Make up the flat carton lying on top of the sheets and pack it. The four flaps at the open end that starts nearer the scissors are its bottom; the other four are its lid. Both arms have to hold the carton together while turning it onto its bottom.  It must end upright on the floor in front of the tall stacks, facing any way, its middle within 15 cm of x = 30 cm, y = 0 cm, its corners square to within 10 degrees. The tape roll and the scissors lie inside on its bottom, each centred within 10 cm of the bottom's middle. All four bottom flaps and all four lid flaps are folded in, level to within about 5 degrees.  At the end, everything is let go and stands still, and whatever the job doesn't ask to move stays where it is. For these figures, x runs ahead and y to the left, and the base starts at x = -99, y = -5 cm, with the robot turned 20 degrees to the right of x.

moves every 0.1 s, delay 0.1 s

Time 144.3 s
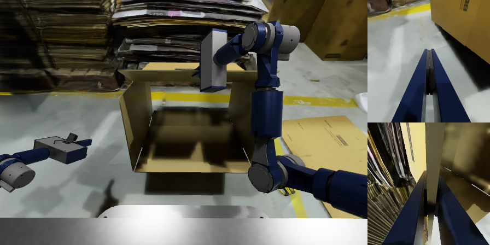C549 R512593386472570566500568427004e549592292 L397663364525567570594500466000e356614241 E500548

R500533461497500500497
R500532467497500500497
R500529471497500500497
R500526477
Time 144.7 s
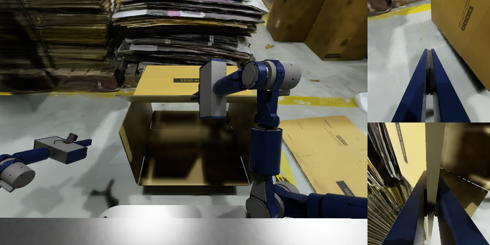C549 R511607368471573562500565424004e549605279 L397663364525567570594500466000e356614241 E500548

R501524481498500500497
R501522484
R500521485498500500497
R500513491
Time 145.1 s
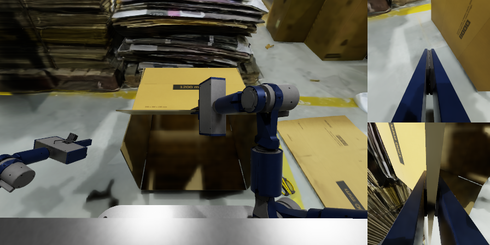C549 R511613362471573562500565424004e550611273 L397663364525567570594500466000e356614241 E500548

R501506497
R501503499
R501503499
R500503499
R501503499
R501503499
R500503498
R500503498
R501503499
R501502499
R501502499
R500503499
R501503499 L513500497500501500500
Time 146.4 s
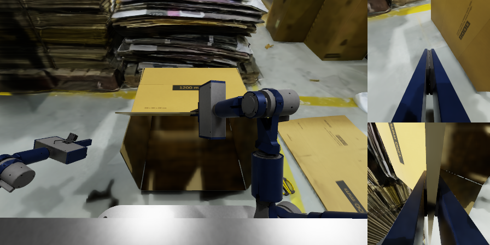C549 R510614361470572562500565424004e550612271 L397663364525567570594500466000e357615241 E500548

R503503499 L525500493500503500500
R504503499 L543501487499505500500
R505503499 L556501484498507500500
R506503499 L562500482498507500500
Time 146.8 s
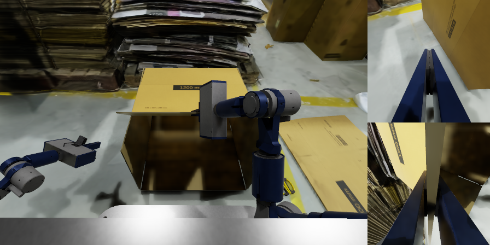C549 R511614362470572562500565424004e551613271 L411663360529568567592500460000e362619241 E500548

R506503498 L563499483499507500500
R504503498 L558500484499505500500
R502503499 L552499486
R501503499 L549499494
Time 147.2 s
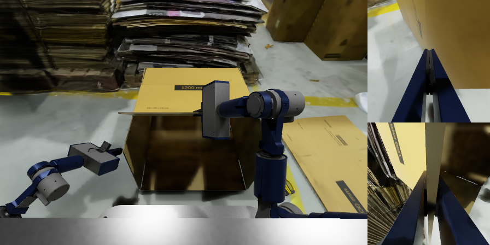C549 R513614361470572562500565424004e551613271 L436663353534570563588500453000e375627243 E500548

R501503499 L548499501
R501502499 L545499508
R501503499 L545499514
R501503499 L543498522502501499500
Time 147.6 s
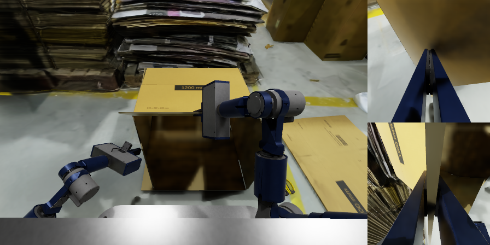C549 R513614361470572562500565424004e551613271 L458663355534570563588499453000e394633249 E500548

R500502499 L539498528503501498500
R500503499 L532498533504500498500
R501503499 L530497537505500498500
R501503499 L521497533504500498500
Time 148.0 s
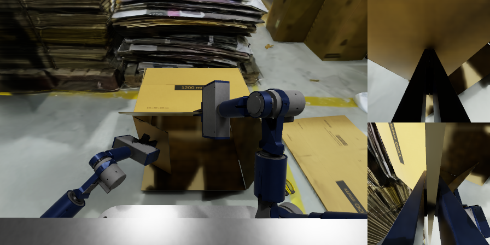C549 R513614362470572562500565424004e551613271 L471664366536567565588500452000e405633257 E500548

R501503498 L514497529503500498500
R501503498 L509498525503500498500
R501503499 L507498522
R501502499 L503499512
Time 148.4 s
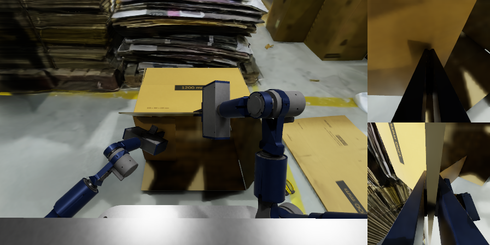C549 R513614362470572563500566424004e551613271 L478663378538563568588500452000e410631265 E500548

R501503499 L501499503
R500502499 L489499498501502500500
L477499496501503500500
L461501493500505500500
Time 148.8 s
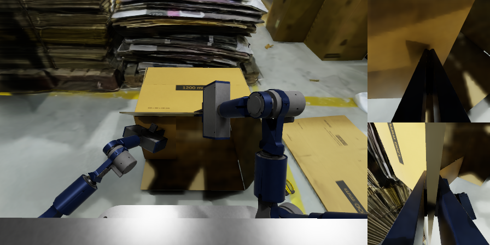C549 R514614362471573562500565424004e551613271 L476663379540562568587499450000e406630266 E500548

L450501491499507500500
L444501490500507500500
L441500489500508500500
L442500492499508500500
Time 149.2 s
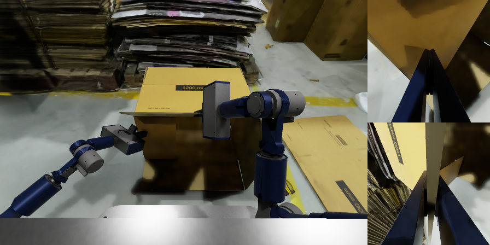C549 R514614361471573562500565424004e551613271 L451663374548562563580499440000e379623265 E500548

L445499497500508500500
L461496515500506501500
L476495531500505501500
L492491541500504499500
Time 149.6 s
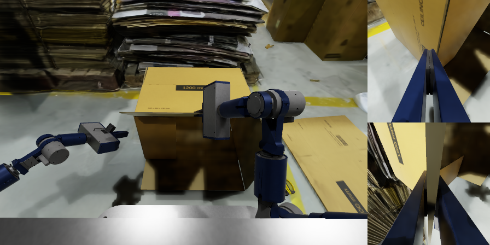C549 R514614361471573562500565424004e551613271 L435662378553562558574500433000e361610269 E500548

L501491543500503499500
L510492530
L514494515
L515499505
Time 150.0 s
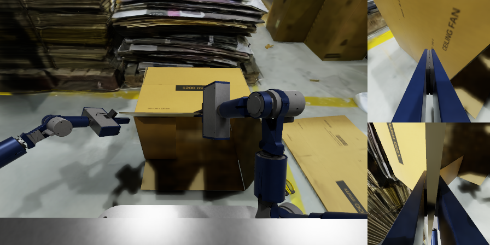C549 R514614361470573562500565424004e551613271 L437658393555561557571500430000e364603283 E500548

L516500501
L510500500
L503500500
hold
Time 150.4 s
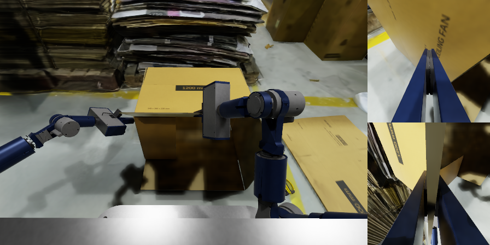C549 R514614361470573562500565424004e551613271 L440659393555561557572500430000e367605284 E500548

hold
R500500500500500500535
R500500500500500500535
R500500500500501500517
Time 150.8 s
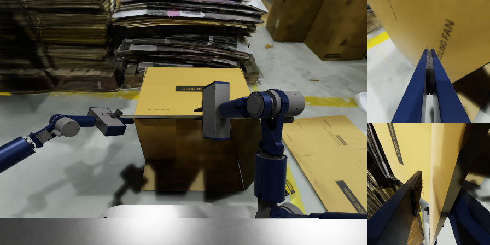C549 R514615361471573561501565424030e551613271 L440659393555561557572500430000e367605284 E500548

hold
hold
hold
R511496497500497505500
R522492494500493509500
